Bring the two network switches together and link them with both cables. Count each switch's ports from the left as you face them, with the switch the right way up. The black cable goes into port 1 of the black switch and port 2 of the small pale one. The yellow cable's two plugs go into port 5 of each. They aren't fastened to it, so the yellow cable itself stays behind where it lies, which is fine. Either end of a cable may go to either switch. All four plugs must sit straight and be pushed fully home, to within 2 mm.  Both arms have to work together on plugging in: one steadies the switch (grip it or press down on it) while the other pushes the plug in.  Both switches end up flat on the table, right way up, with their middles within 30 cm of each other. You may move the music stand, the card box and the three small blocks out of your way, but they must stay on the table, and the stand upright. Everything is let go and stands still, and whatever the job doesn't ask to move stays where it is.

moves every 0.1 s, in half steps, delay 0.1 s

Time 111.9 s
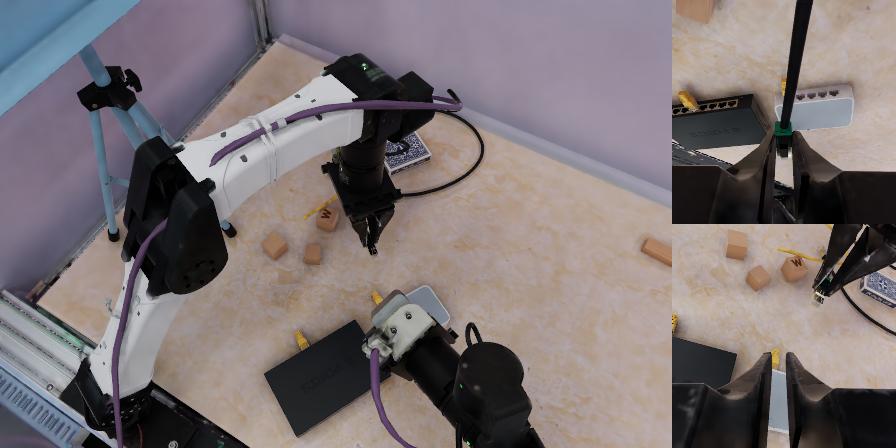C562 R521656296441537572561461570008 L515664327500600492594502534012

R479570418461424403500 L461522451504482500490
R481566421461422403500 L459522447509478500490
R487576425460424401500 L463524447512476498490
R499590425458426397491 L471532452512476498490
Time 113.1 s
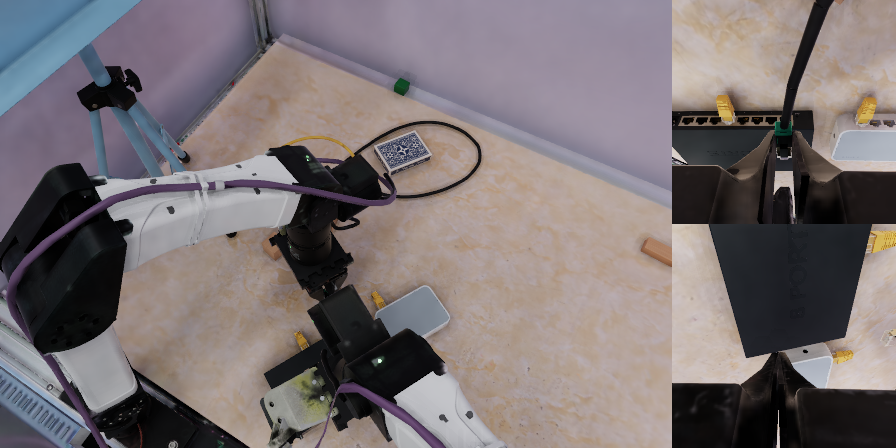C562 R515674282483598513452481586000 L501676311501600498586500551012

R510506485493496488500 L500508500
R508506486491498489500 L498508497
R507506487491498489500 L498508497
R505506488492498491500 L498508497
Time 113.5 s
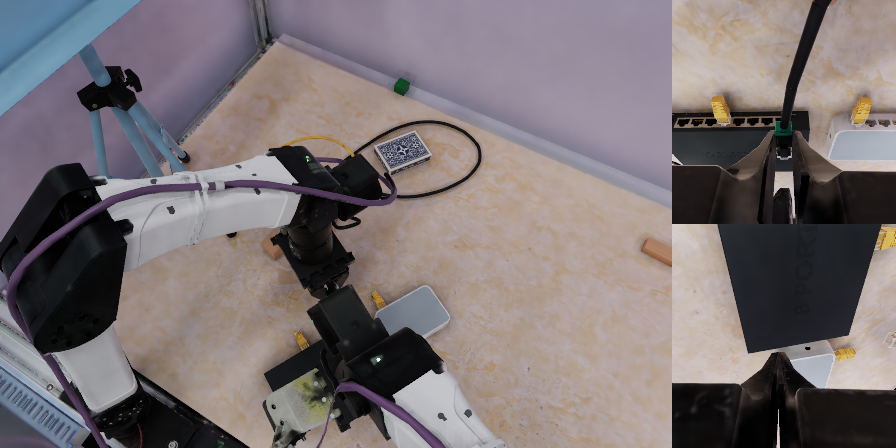C562 R515674282485598512451482585000 L501677311501600499586500552012

R503508489494498494500 L498506497
R505506488495498496500 L498506497
R503504494 L496506497
R501502497 L497504499
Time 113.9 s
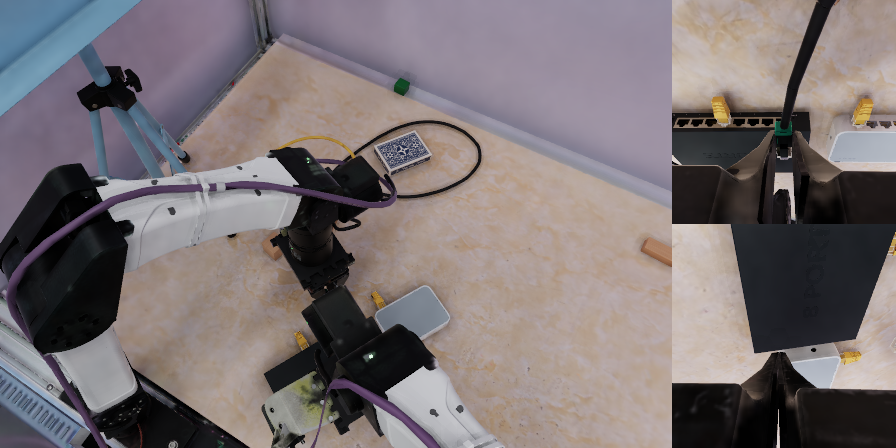C562 R516674281488599509450486585000 L501677311501600499585500552012

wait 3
R496514500 L496522505
R491526500 L492542509498498501490
R489534501 L487560514
R489540501 L488566516499498498490
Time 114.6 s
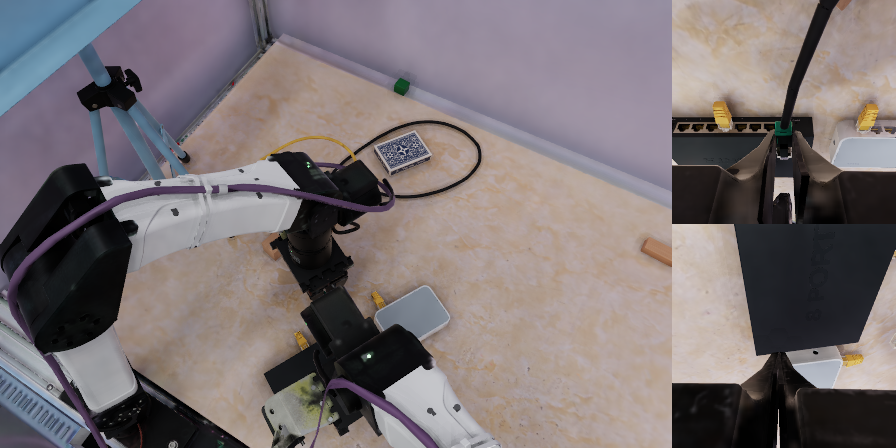C562 R515676281488599509449487585000 L500681310499600498585502552012

R493534499 L495548519
R497530499 L503528517
R497528499 L510514510502502495490
R499530498 L511508503
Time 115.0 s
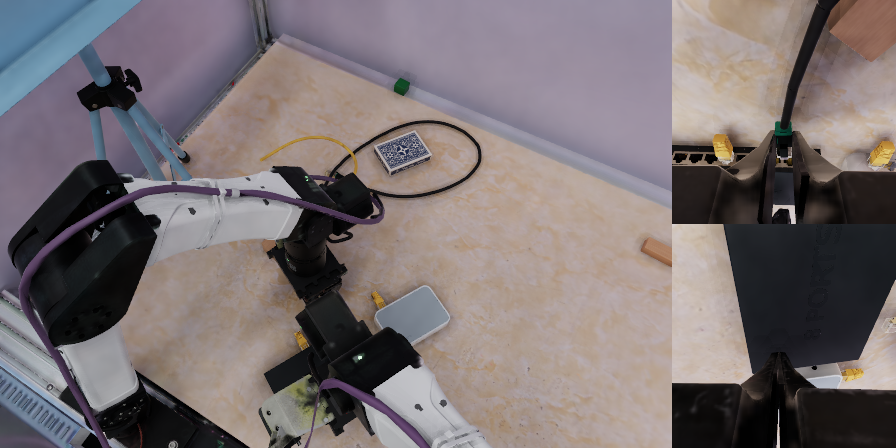C562 R514679281488599509448486585000 L499687311500600498584501554012

R501532497 L509508495
R503532496 L509506488
R501530497 L510506485
R503526496 L513506481
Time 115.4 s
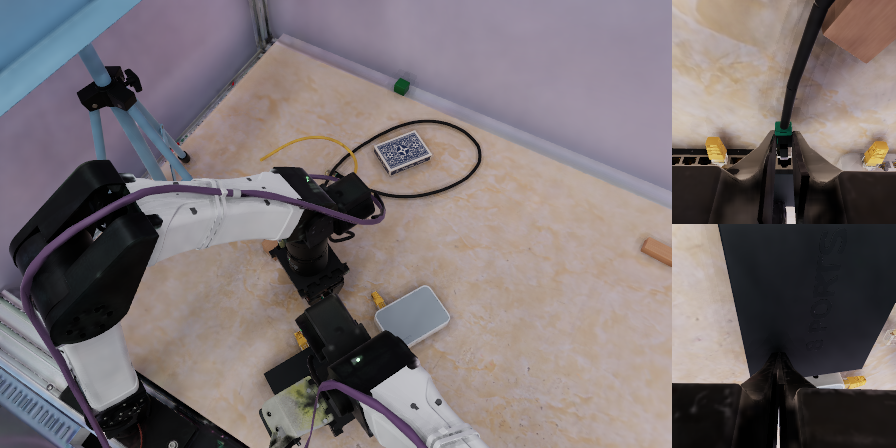C562 R513682281488599509448486584000 L500687311500600499585500553012

R502526495 L513504481
R503526494 L510504485
R503526494 L507504484
R503526494 L509504483
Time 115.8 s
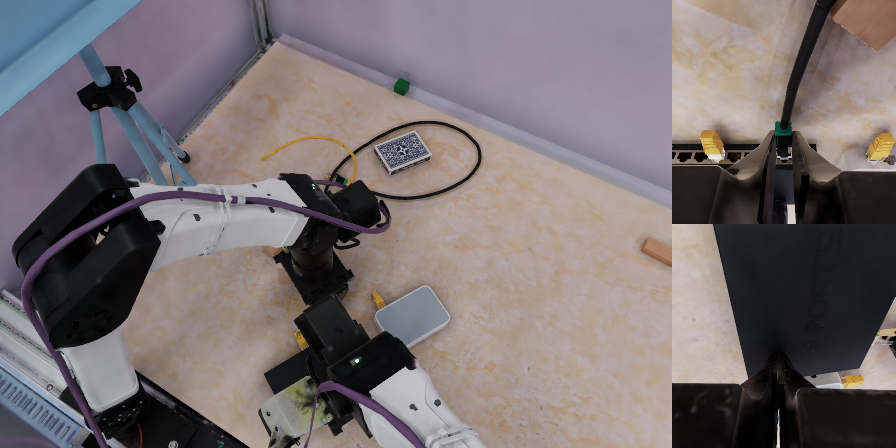C562 R513682282489599510448486584000 L501687309501600499585500553012

R503526494 L507504484
R503526494 L506502490
R503524494 L503502494
R502524492 L503502496
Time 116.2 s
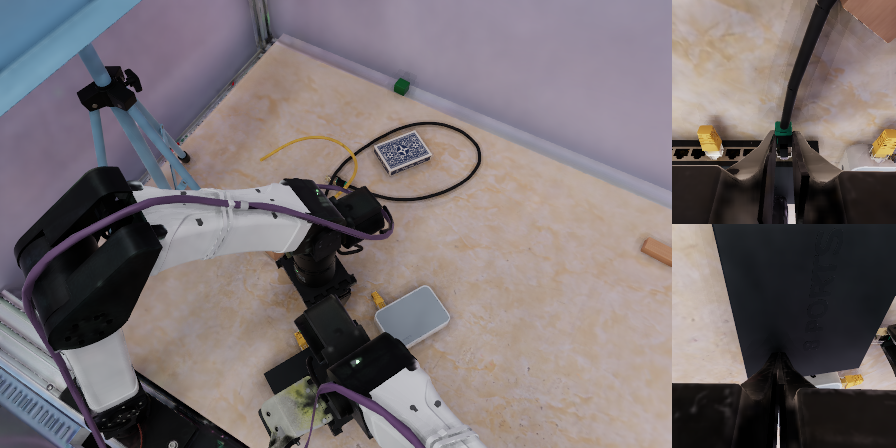C562 R513682282488599510448485584000 L502688307500600499585500553012

R503524494 L503502496
R503524494 L503502496
R502524492 L503502496
R503524494 L503502496
R503524494 L503502496
R503524494 L503502496
R503524494
R503524494
R503524494
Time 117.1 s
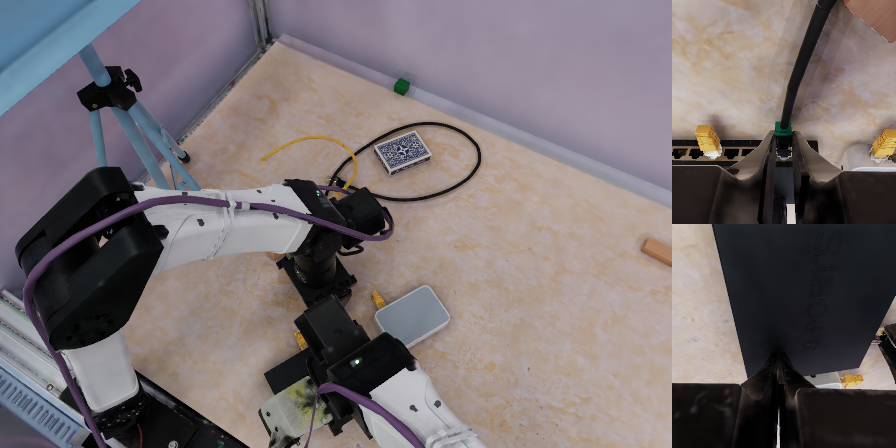C562 R513682282489599510448485584000 L502688307501600498585500553012

R502524492
R503524494
R503524494 L503500496
R502524492 L507502492
R502524492 L508502486
R503524494 L511502482
R503524494 L510502485
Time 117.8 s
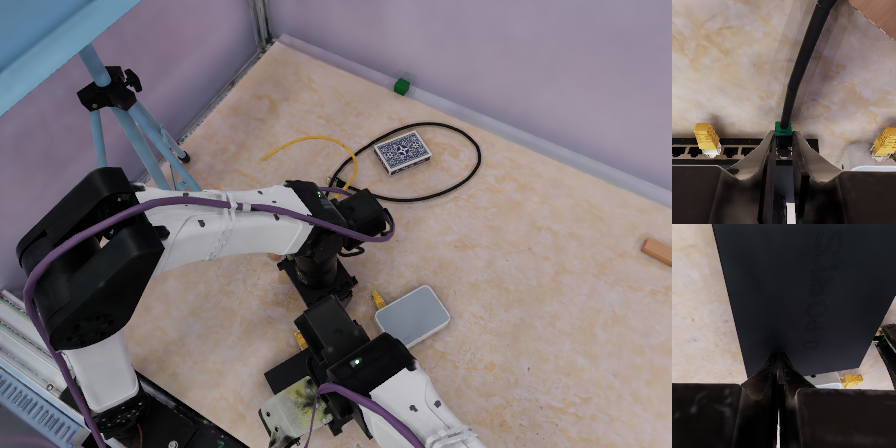C562 R513682282489599510448485584000 L503688306501600498585501553012

R503524494 L508502489
R502524492 L505502493
R502524492 L504502495
R503524494 L504502495
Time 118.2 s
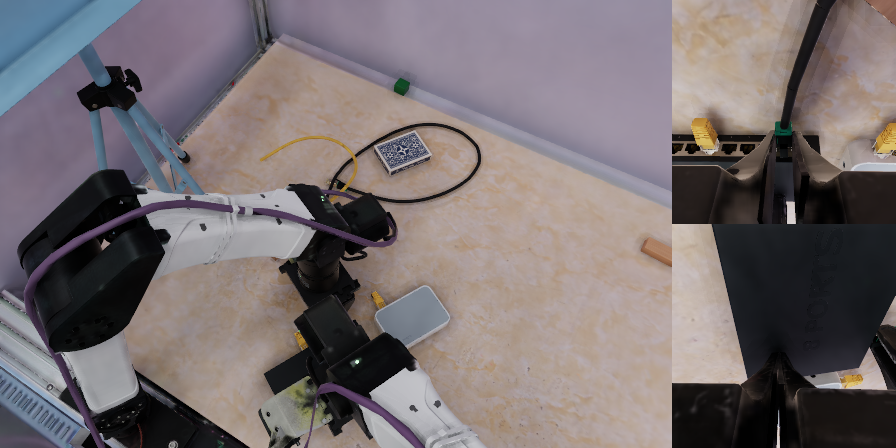C562 R513682282489599510448485584000 L504688305500600498585501553012

R503524494 L503502496
R502524492 L503502496
R502524492 L503502496
R502524492
R503524494
R503524494
R503524494
R502524492
R502524492
R502524492
R502524492 L502502499502500499514
R503524494 L500502500502500499512
R503524494 L500484500500500500511
R502524492 L497462506
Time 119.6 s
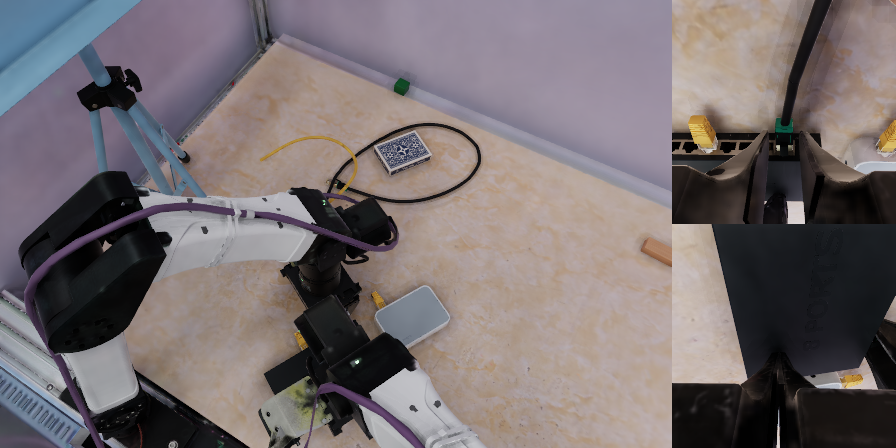C562 R513682282489599510448485584000 L504689303501600498585501553023

R503504496 L496444514
R500484500 L496428514
R500474500 L496418514
R500462500 L492412511
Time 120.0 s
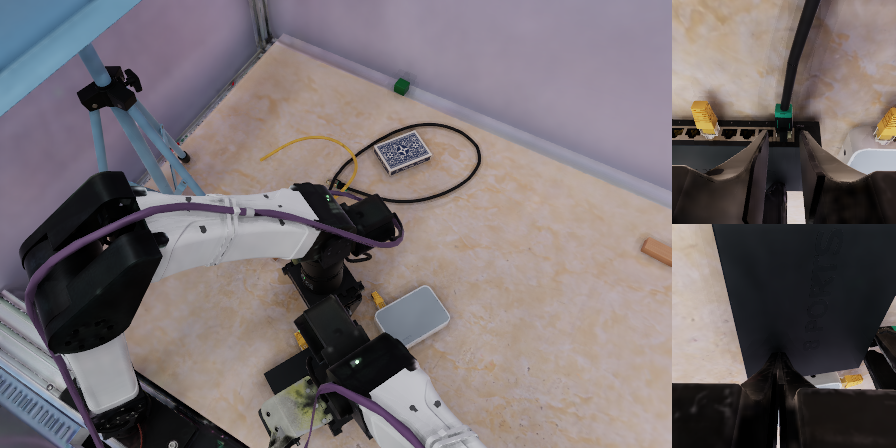C562 R513681282489599510448486584000 L505684304499600497585502553023

R498452501 L493418520503510498500
R500446500 L492428530505522497500
R500442500 L493434552506550499506
R500438500 L492438571507574501506
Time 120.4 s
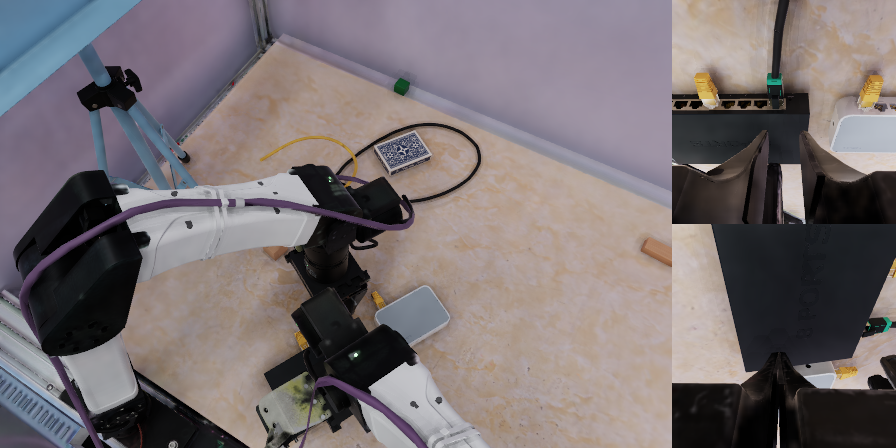C562 R513678282490599509448487584000 L507676305501600498588500547024

R499436498 L490448588507592505506
R501432497 L484462594507602508500
R505436502512504509514 L475476590509608511500
R508436507524504514507 L472482589509610511500
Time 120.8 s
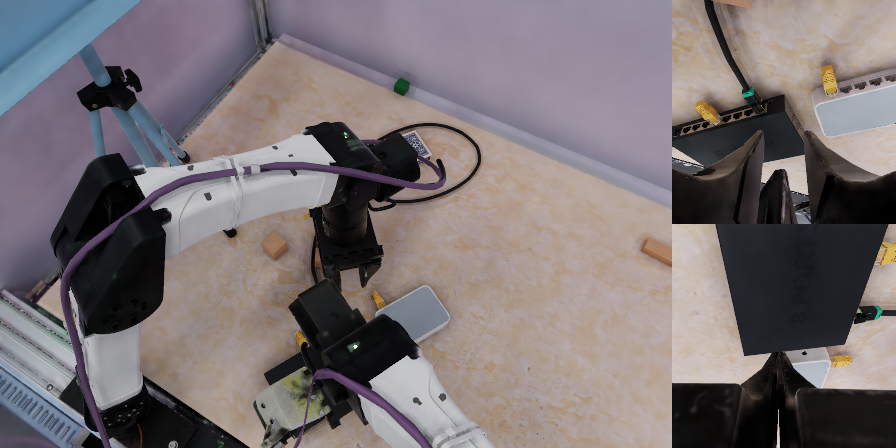C562 R513673282490599508448488584000 L511671317502600499600498508030

R518426520549510525509 L471482595510612510500
R526420534569514532500 L473482598510612510500
R527416552586518539511 L475482602511612508500
R522408572596522544509 L475482602511612508500
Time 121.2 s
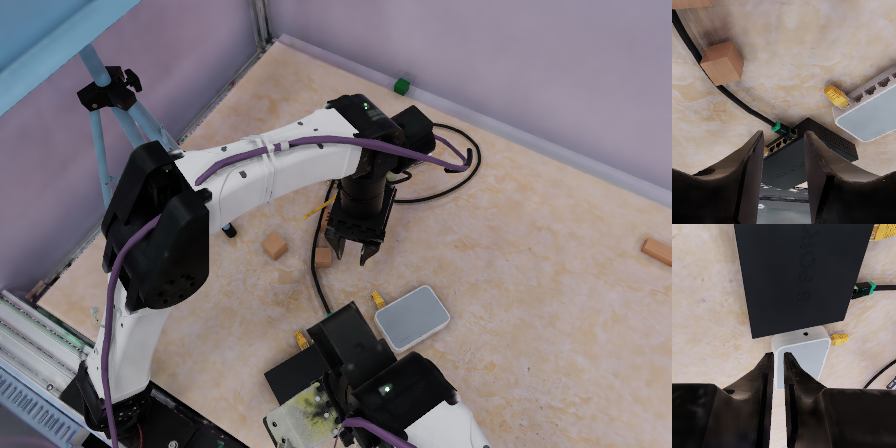C562 R517668279482594527451467581011 L512671328501600501591499459030

R521412587603524548514 L476480603511610508500
R520414592605524549509 L476480603511610508500
R520418592609524551514 L478480604511610508500
R519412590612524552509 L476480603510612510500
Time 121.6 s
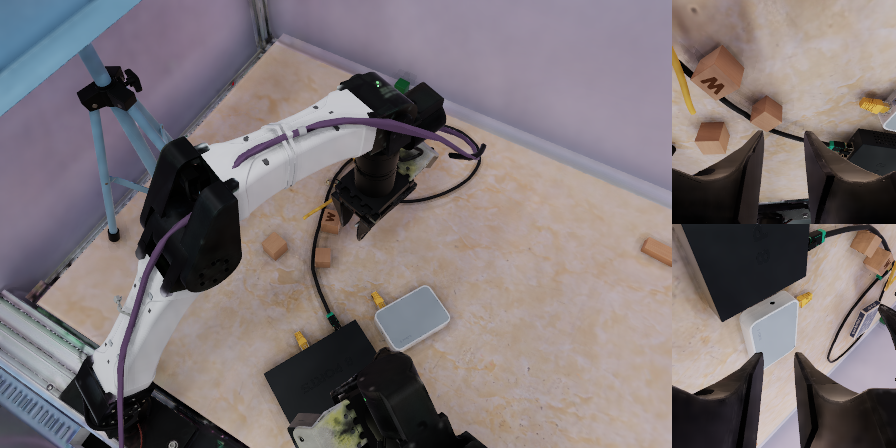C562 R522668284471574561466432565026 L514672339503600504561501421030

R519402586609522551511 L477486602510612510500
R518396581605520549506 L477494602509612508500
R519404567591518543506 L475510602509610508500
R520406551578514536500 L477520602509610508500
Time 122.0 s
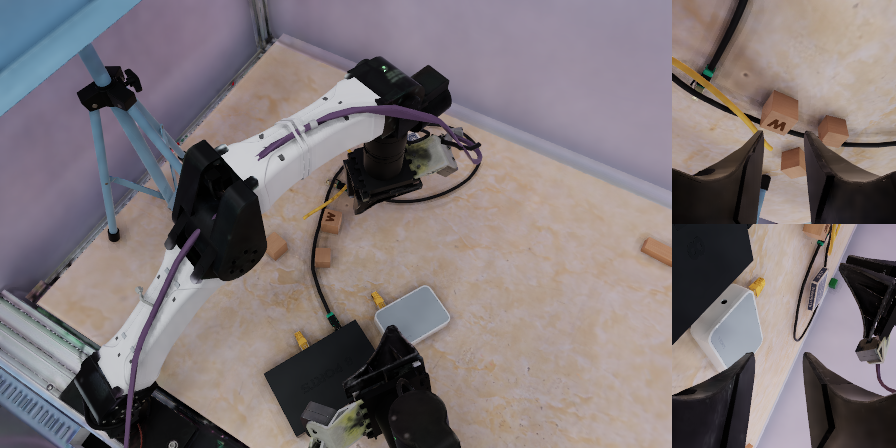C562 R524668292467545583481411541037 L515674351503600506516505401030

R516402537562512529500 L481526596508602507500
R509398527549508523500 L488524592509592504500
R509408520538506518500 L490512577509572500500
R510436513526506513500 L492500564510556497500
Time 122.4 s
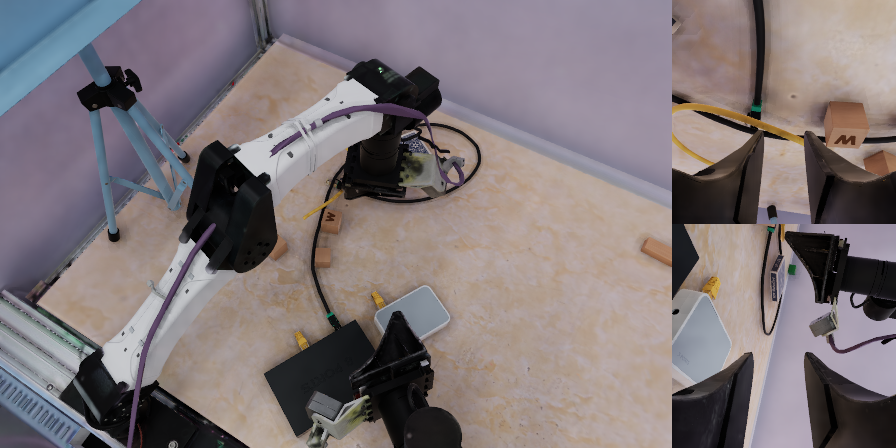C562 R524662295466526590490403524038 L513681360501600504474504404030

R512452509518506508500 L493488548509536495500
R513460507514506508500 L492482539508522493500
R513468507513506507500 L490482531504512495500
R509474504509504504500 L487482526503508496500
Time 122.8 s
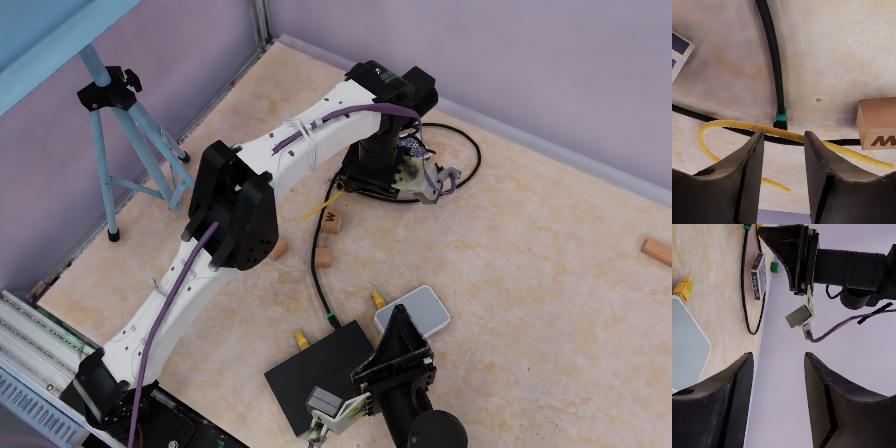C562 R525659296467520592493402519038 L514682363502600506461506408030

R505480502506502503500 L486480524503506496500
R502490499 L484482525503504496500
R499494498 L484484520
R499496498 L490484515
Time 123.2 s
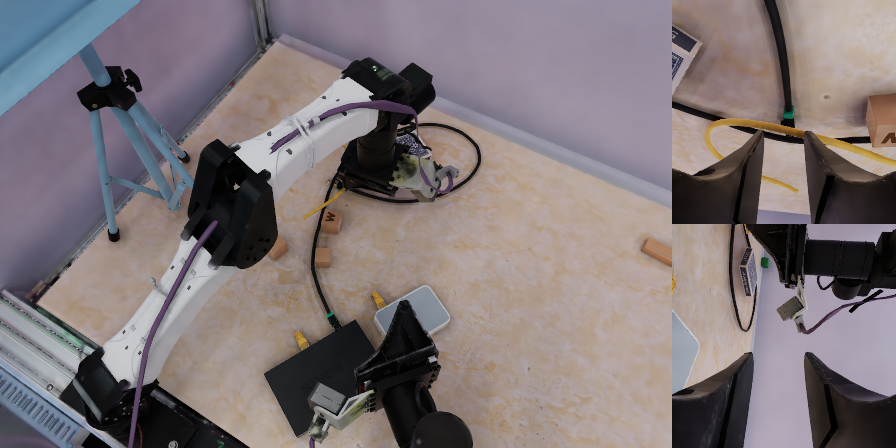C562 R526657297468517593494402516038 L512682366504600507460508409030

L497486504
L504490495
L505494493
L503496494
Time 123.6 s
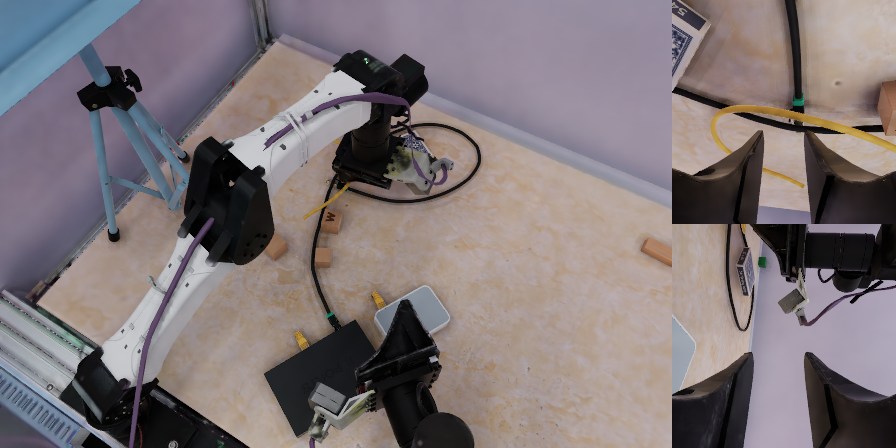C562 R526656297468517593494401516038 L511681368504600507459508409030

L504496495
L502494499
L502496499
L500496500
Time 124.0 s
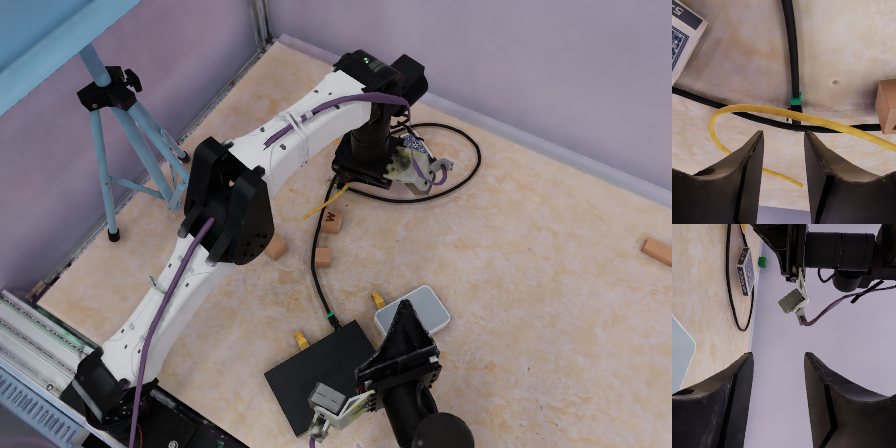C562 R526656297468517593494401516038 L511680367504600507459508409030

hold
hold
L514514492502494499500
L523526485502492499500
L532536480499488498500
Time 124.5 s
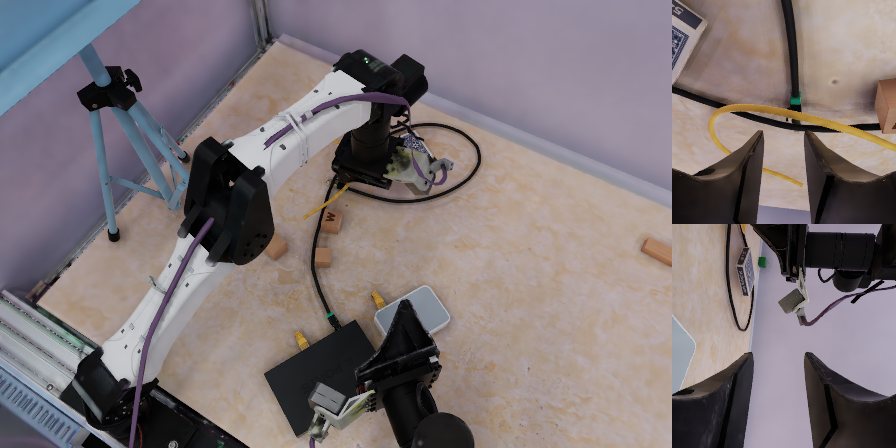C562 R526656297468517593494401516038 L511682366503600506460507408030

L531524485503490496500
L522524494503492496500
L512534500502492499500
L504536503500494500500
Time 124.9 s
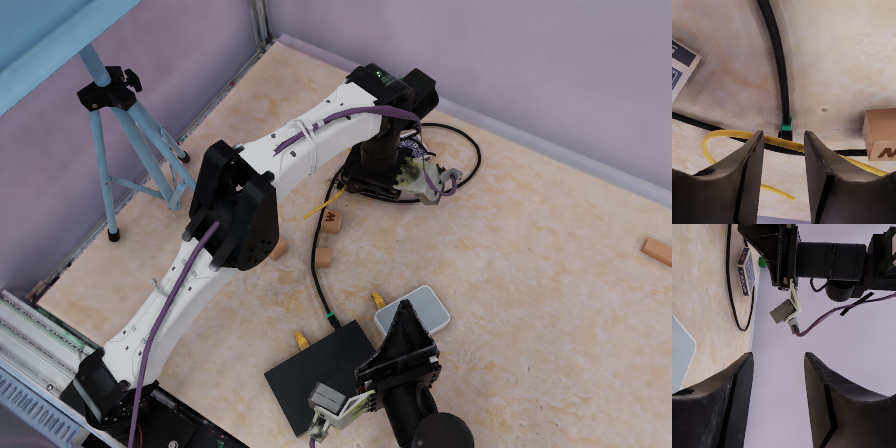C562 R526656297468517593494401516038 L515685364504600506462507408030

L504534503500494500500
L504530503
L504528503499496503500
L501532502
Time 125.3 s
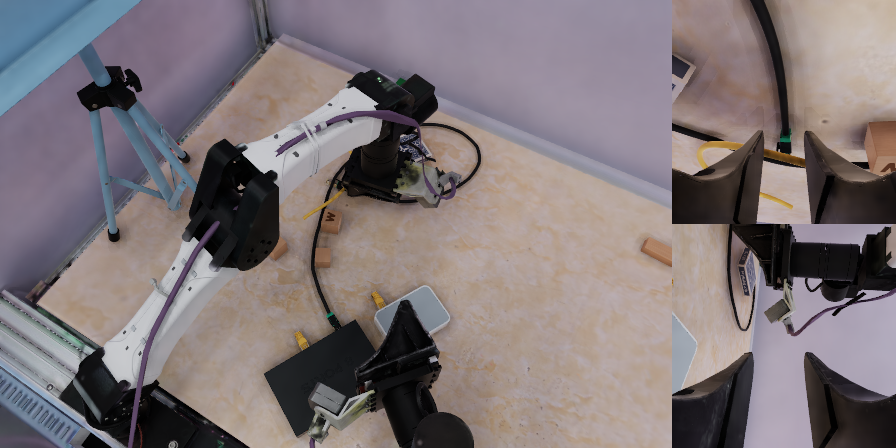C562 R526657297468517593494401516039 L515687364504600506463507407030

L500538500496496505500
L501542502496496505500
L500542500496496505500
L499536498496496505500
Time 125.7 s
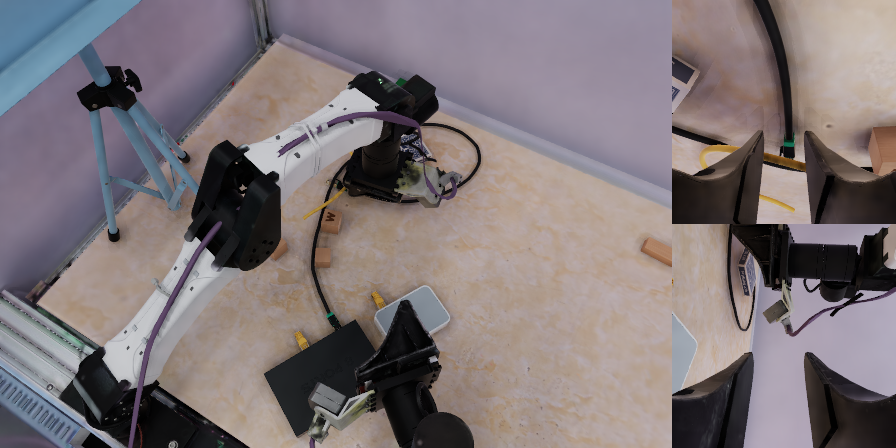C562 R526657297468517593494401516039 L516689365504600506463507407030

L499526498497496504500
L499524498
L499524498
L499524498
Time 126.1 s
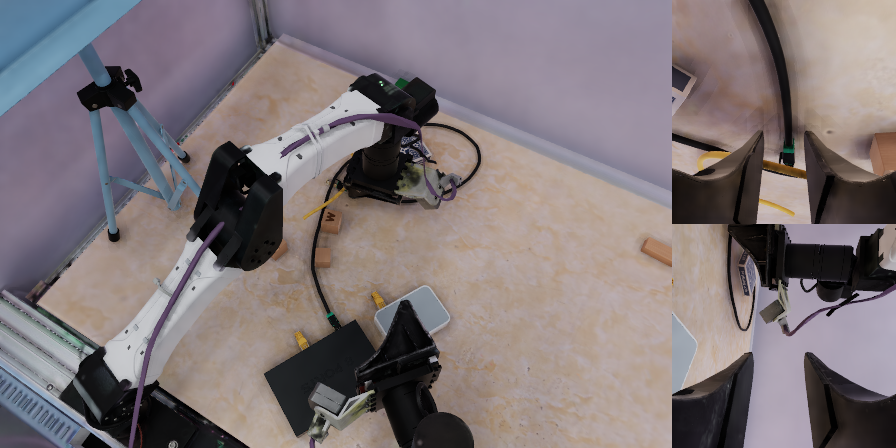C562 R526657297468517593494401516039 L516689365504600506463507407030

L499522498
L500516500
L500510500
L500510500
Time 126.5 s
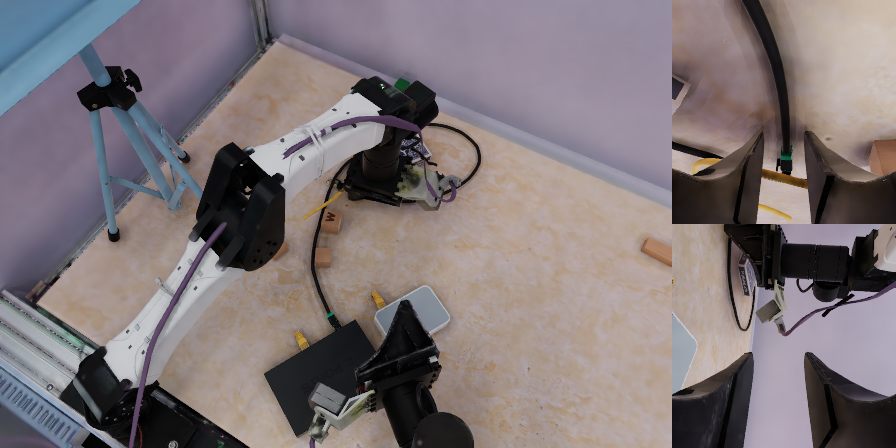C562 R526657297468517593494401516039 L516691364503600505465506407030

L499510498
L497510499
L497510499
L497510499
L499510498
L499508498
L499510498
L497508499
